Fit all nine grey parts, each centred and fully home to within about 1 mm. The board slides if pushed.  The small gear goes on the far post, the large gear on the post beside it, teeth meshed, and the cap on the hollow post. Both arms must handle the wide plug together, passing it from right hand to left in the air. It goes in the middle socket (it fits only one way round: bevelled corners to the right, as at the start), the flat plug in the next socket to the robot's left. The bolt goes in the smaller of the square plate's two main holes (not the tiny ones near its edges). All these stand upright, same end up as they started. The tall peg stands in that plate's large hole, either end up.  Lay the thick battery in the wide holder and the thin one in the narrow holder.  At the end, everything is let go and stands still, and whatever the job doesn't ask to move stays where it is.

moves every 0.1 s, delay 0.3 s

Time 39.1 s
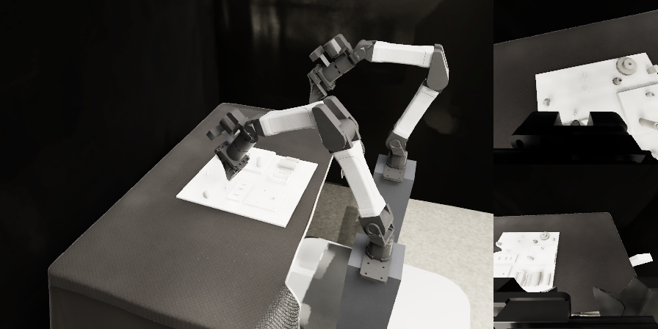C533 R560658601432568528540501592074 L483696528453581535560500580012

L497512502
L499510501
L500508500
L500508500
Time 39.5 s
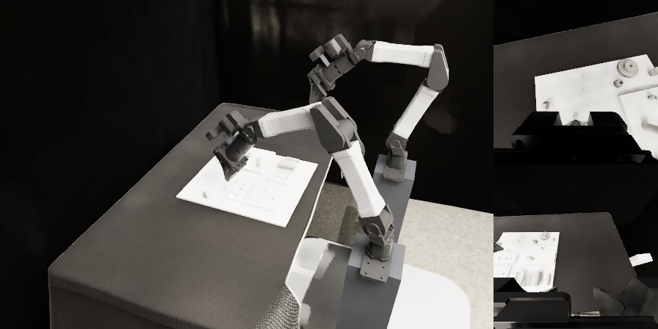C533 R560658601432568528540501592074 L482697529452580536560500580012

L501508499
L501508499
L501508499
L501506500
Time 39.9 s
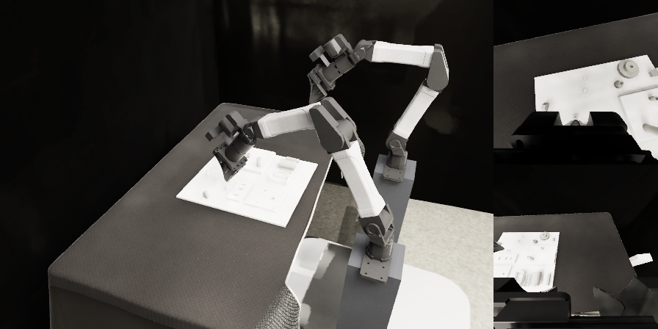C533 R560658601432568528540501592074 L481697529451580536560500580012

L500503500
hold
hold
hold
